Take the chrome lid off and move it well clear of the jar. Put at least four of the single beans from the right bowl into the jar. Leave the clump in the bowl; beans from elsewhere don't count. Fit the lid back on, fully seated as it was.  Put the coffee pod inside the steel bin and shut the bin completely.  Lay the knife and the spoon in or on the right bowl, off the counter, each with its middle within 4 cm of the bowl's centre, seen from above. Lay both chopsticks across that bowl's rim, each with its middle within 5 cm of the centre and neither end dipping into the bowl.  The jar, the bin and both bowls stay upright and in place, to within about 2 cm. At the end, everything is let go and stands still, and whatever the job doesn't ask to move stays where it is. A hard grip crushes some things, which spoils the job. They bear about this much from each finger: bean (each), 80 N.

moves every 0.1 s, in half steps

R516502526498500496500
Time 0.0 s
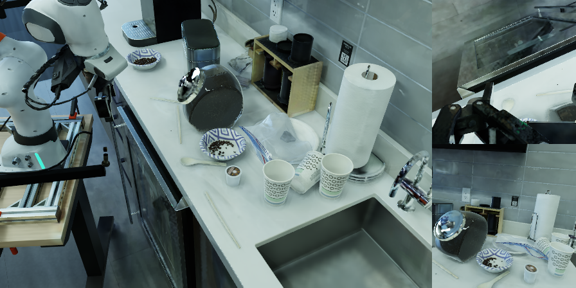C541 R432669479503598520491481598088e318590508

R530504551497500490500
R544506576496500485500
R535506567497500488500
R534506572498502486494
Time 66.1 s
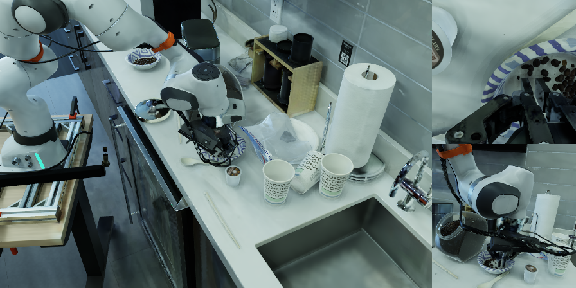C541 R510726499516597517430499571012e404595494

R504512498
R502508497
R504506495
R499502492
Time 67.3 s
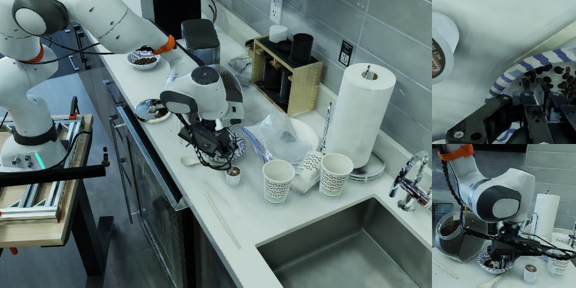C541 R510728497516597518429499570012e405596493

R497498498
R497498498
hold
hold
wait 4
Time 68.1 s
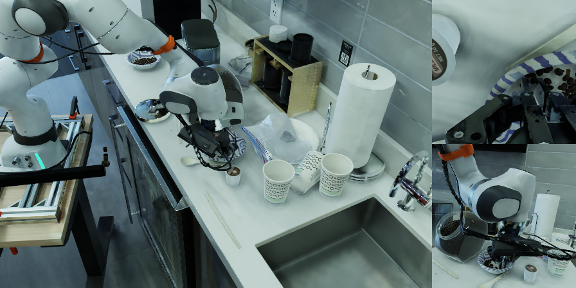C541 R509728497516597518428499570012e404596493

hold
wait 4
R502504501
R502508501
R502508501
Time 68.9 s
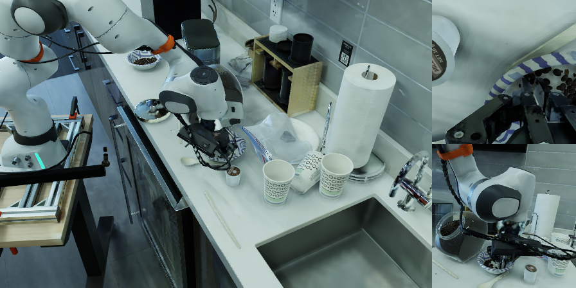C541 R509728497516597517429500570012e404596493

R502506501
R503504502500500500488
R504504501500500500488
R504504501500500500491
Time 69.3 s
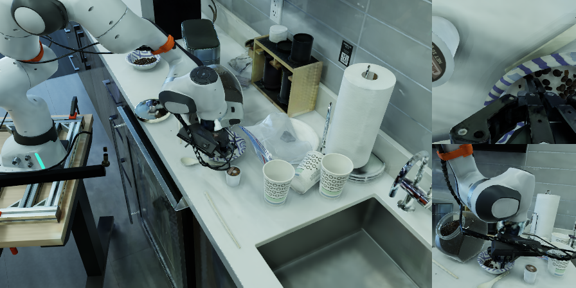C541 R509728497516597517429500570003e404596493

R503504502
R503504502
R503504502
R502504501
R502504501
R502504501
R502504501
R502504501
R502504501
R503502500
R503502500
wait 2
R496456505
R491412509
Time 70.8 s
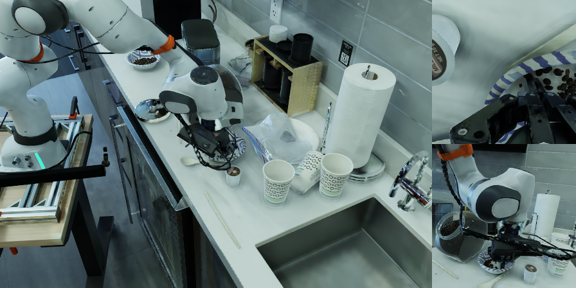C541 R509728497517597517428500570003e404596493

R462382529500502497497
R431362547499504494497
R396364561498504493497
R397402544494502495497
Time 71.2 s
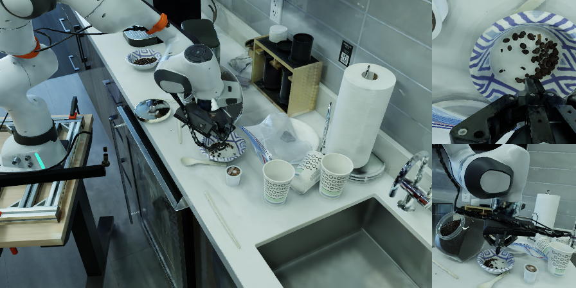C541 R508714504520596520430499572003e396589499

R379414541492504494497
R371420542492504494497
R362416553493506493497
R356408561491506491497
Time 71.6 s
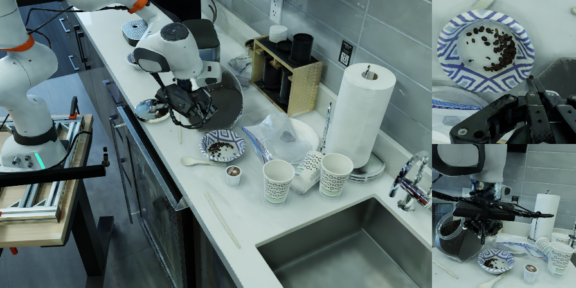C541 R496703513523595520432501573003e380582511

R383426541490504493497
R382426543490504493497
R393436538491506491497
R398442545494510491497
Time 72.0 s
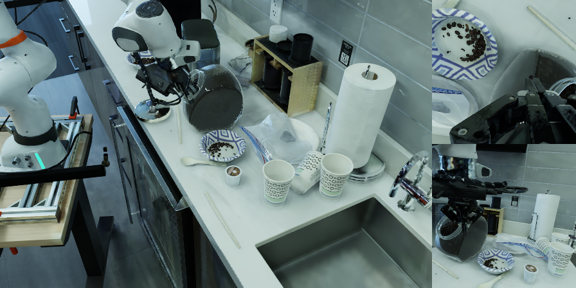C541 R482691523527595518433505574003e359580524

R403444548493512490497
R420458531493512493497
R445476542492518487497
R467494552493526483497
